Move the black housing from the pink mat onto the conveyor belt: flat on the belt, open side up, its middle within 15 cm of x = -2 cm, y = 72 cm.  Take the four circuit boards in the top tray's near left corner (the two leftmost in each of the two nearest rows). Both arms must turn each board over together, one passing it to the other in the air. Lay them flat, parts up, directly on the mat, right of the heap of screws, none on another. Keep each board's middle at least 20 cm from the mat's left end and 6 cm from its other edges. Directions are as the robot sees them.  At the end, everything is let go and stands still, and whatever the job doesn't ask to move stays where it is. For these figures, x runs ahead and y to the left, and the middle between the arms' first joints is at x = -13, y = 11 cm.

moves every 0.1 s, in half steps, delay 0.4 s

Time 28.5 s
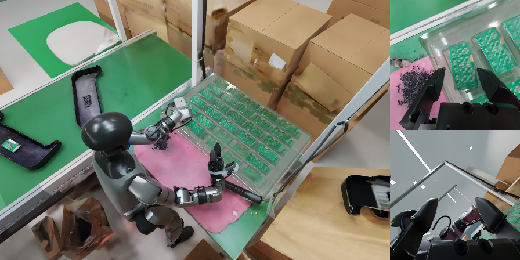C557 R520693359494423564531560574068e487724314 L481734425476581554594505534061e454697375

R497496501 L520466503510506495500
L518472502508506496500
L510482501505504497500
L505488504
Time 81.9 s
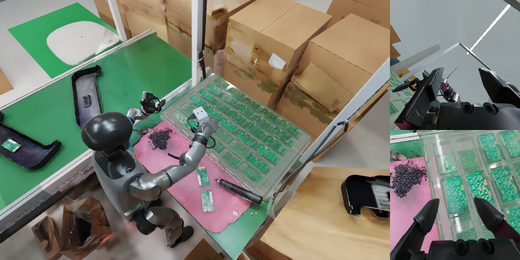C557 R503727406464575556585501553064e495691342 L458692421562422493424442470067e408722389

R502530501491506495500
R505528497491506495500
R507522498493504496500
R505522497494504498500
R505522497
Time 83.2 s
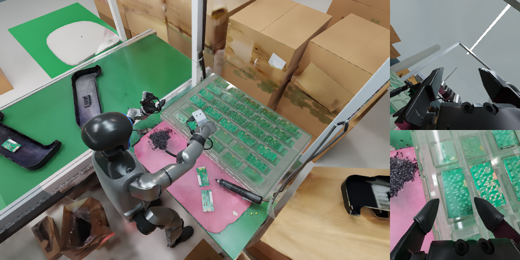C557 R503735406468579552586501551064e492692345 L458692421562422493424442470067e408722389

R501504498
R501504498
R501504498
R501504498
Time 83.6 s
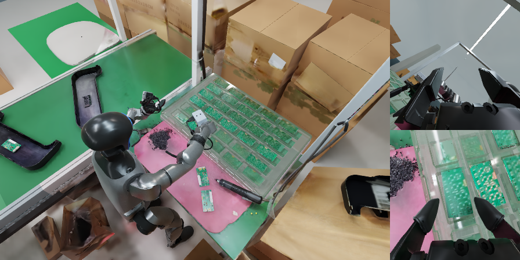C557 R503735406468579553586501551064e492693345 L458692421562422493424442470067e408722389

hold
R501504498
hold
hold
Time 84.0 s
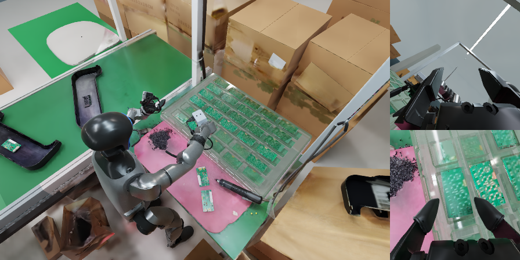C557 R503735406468579553586501551064e492693345 L458692421562422493424442470067e408722389

hold
R501502498500500500476
R501502498500500500476
R497502497499498502485
R496500499499498502492
R496500499499498502492
R497500501500500500492
hold
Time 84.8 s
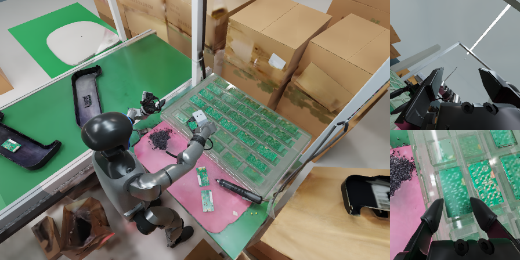C557 R504735406469579553587500550049e492693344 L458692421562422493424442470067e408722389

hold
hold
hold
R497480501501500503490 L509500497
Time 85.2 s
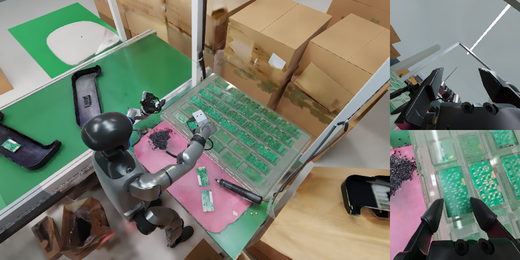C557 R503735406469579553586500550049e492693344 L458692421562422493424442470067e408722389

R497458501503502503490 L517500493
R495432503507506511490 L522500491
R491408508514510515490 L525502489
R488408511515510518490 L522502491
R484412509520512523490 L524502491
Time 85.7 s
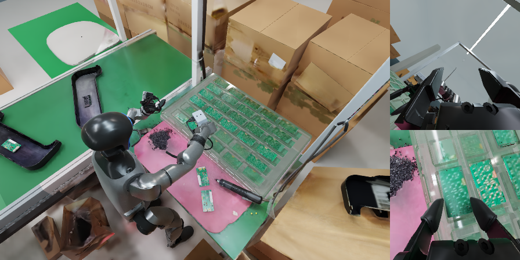C557 R503735405468580551587502550049e493692344 L459692421562422493424443470067e409723389

R480414510522516529490 L525502489
R480418508526520534490 L527502488
R478424509526522534490 L529502489
R480430508526522534490 L529502489
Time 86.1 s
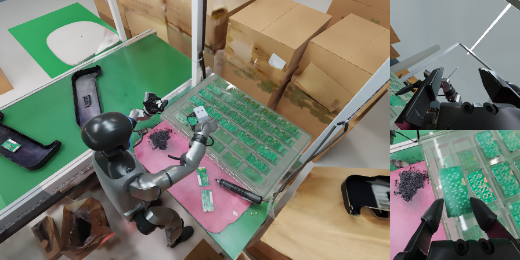C557 R501723405464574557589509544049e496691341 L462692419562422493424443470067e411723389

R480428508526520534490 L529502489
R483432507528520535490 L529504489
R483434507528522535490 L532504487
R481434506529522533490 L532504487
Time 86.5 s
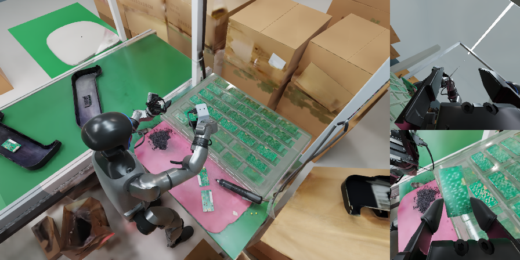C557 R498715406459560568591522535049e498692337 L466692418561421493424443470067e413723388

R484434505529522533490 L532504487
R487436502527522532490 L530504487
R489438501527522532490 L530502487
R490442499525522532490 L530502487
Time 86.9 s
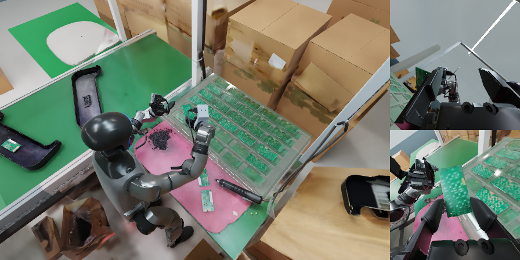C557 R493707407458540581588540526049e497700336 L471692417561421493424443470067e416723387

R492444497527524532490 L532502487
R494448498524522529490 L529504489
R497454497521520524490 L527504488
R499464496517516518490 L523502489
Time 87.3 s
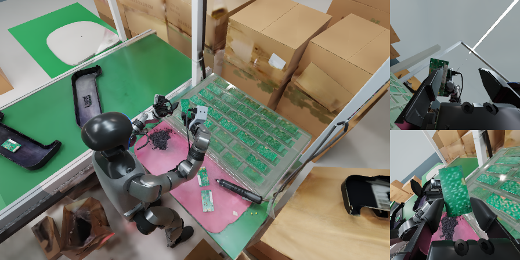C557 R489700408462521590581555521049e491708338 L475692415562421493424443470067e419723387

R499476496511510510490 L516502491
R499476497510508508490 L513502492
R494476500509508510490e490508499 L516502491
R489474501511510512490e484512499 L516500489
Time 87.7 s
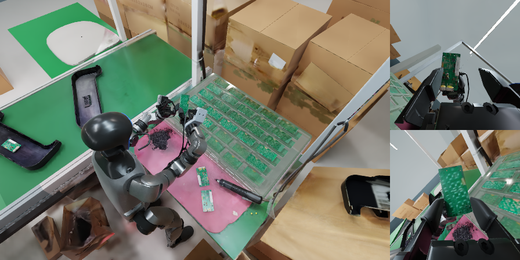C557 R487695408469506595573566520049e483712342 L478692414562422493424443469067e421723386

R488468498514508513490 L518500489
R487470500512506508490 L514500490
R496476499509504503490 L511500491
R498484499 L507500492
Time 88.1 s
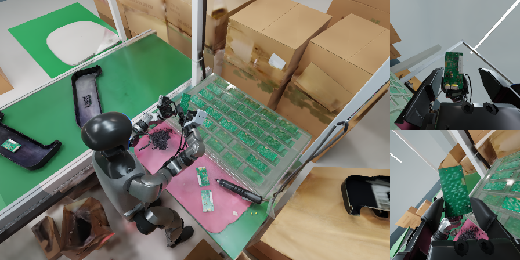C557 R488693407477499597568571516049e478714343 L480692414562422494424442469067e422723386

R497486501 L507500492
R496488501 L507498492
R496488501 L507500492
R496490501 L504500495
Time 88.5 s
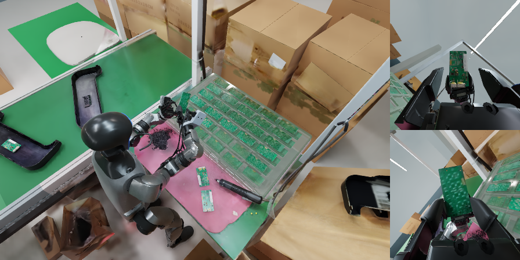C557 R486691407480494598565574518049e476716344 L481692414562422494424442469067e423722386

R496492501
R497494501
hold
hold
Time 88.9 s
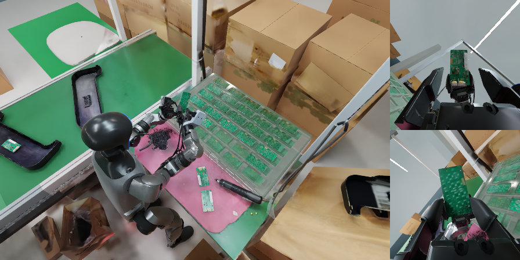C557 R486690407480493598565574518049e476716344 L482692413562422493424442470067e423722386

hold
L517472499504504508500
L535444501508506515500
L543434498506506513500
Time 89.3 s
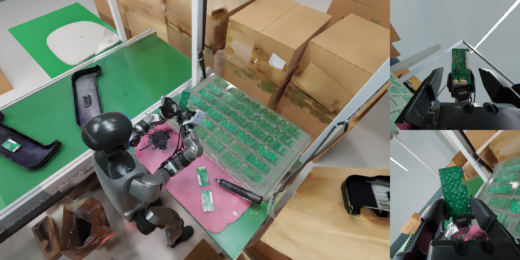C557 R486689407480493598565573519049e476715344 L482692413562422493424442470067e424722386

L539442498502502507500
L522468499
L508486503
L497496503
L497496503
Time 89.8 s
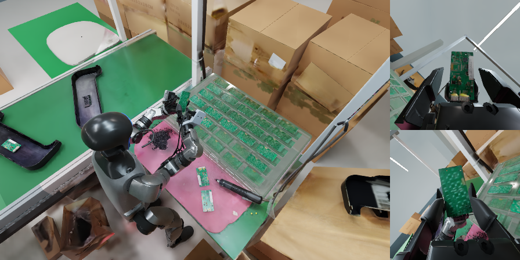C557 R486689407480493598565573519049e476715344 L489683412568427487428438470067e427719389

L497496503
L497496503
L497496503
hold
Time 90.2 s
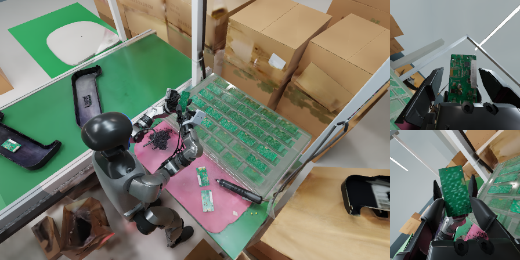C557 R486689407480493598565573519049e476715344 L491682412568428487428437470067e429718389

L500498500501500498471
L500498500503500499471
L500500500502500501482
L500502500500500500492
L500502500500500500492
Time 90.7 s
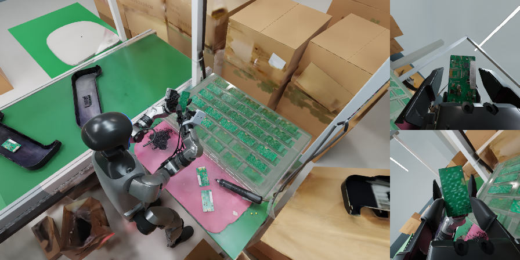C557 R486689407480493598565573519049e476715344 L490681412568427488428438470056e429718389

L500502500500500500492
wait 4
R500500500500500500520
R500502500500500500520
R500502500500500500514
hold
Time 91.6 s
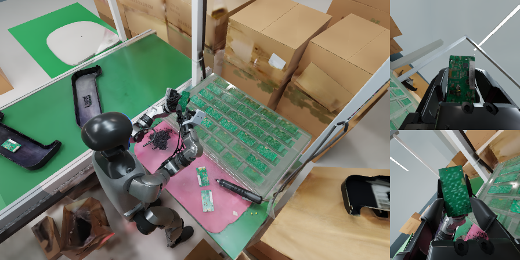C557 R486689408480493598566573519048e476715344 L490681412567427487427438470047e429717389

hold
hold
hold
hold
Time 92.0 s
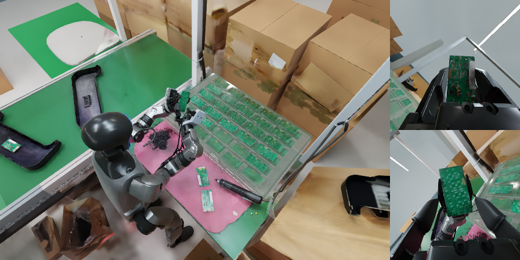C557 R486689408479492598565573520067e476715344 L490681412567427488427438470047e429717389

hold
R505500479
R508502456
R515502444506498502500 L487526496508500507490
R515502442509496505500 L472552490516500514490
R511498461508498503500 L474542489518500510490
R510494465513496506500 L489532477523502512490
R517496463516496508500e517524455 L498532470530500517490
